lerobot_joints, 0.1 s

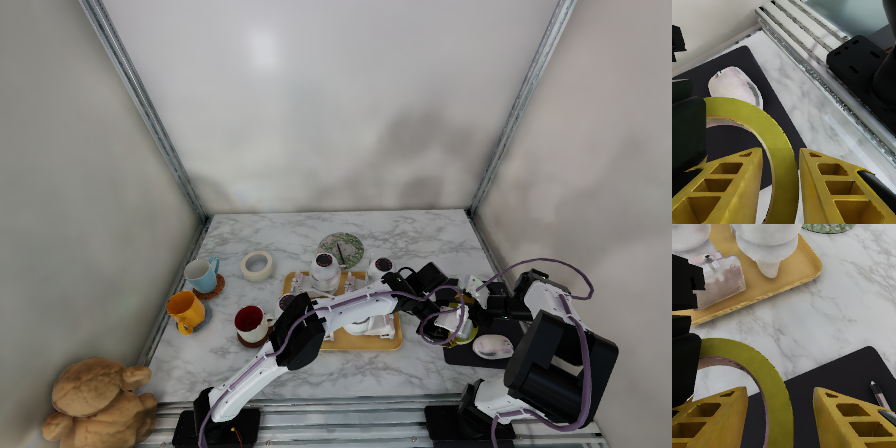R joints -34 82 50 -60 -48 -99, 252 -326 121, 41 62 -67, 87 -49 8, 40. L joints -64 145 131 -37 40 49, 166 -297 112, -38 -70 -60, -82 55 -12, 21. Camera -116 -2 841, 69 1 -72, -1 -100 -2
{"right_j1.pos": -34.1, "right_j2.pos": 81.9, "right_j3.pos": 50.1, "right_j4.pos": -59.8, "right_j5.pos": -48.4, "right_j6.pos": -99.1, "right_grip.pos": 44, "left_j1.pos": -63.6, "left_j2.pos": 145.4, "left_j3.pos": 130.7, "left_j4.pos": -37.3, "left_j5.pos": 39.9, "left_j6.pos": 49.4, "left_grip.pos": 23}

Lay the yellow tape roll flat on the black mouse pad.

{"right_j1.pos": -34.0, "right_j2.pos": 81.7, "right_j3.pos": 49.0, "right_j4.pos": -57.3, "right_j5.pos": -48.6, "right_j6.pos": -98.1, "right_grip.pos": 43, "left_j1.pos": -63.6, "left_j2.pos": 145.4, "left_j3.pos": 130.7, "left_j4.pos": -37.3, "left_j5.pos": 39.7, "left_j6.pos": 49.5, "left_grip.pos": 0}
